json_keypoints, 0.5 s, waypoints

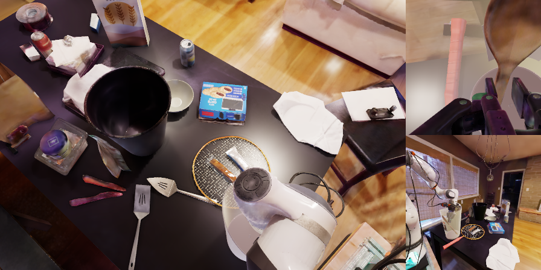R 299 35 199, -35 -17 -92, -9 98 -15, 22. Camera 373 244 959, 35 -30 -89, -65 -76 0
{"arm": {"points": [341.3, 55.9, 309.1, 301.4, 14.8, 201.6, 297.5, 55.9, 195.5]}}

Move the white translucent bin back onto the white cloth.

{"arm": {"points": [346.9, 59.3, 309.5, 308.3, 10.9, 203.4, 302.6, 62.2, 195.0]}}
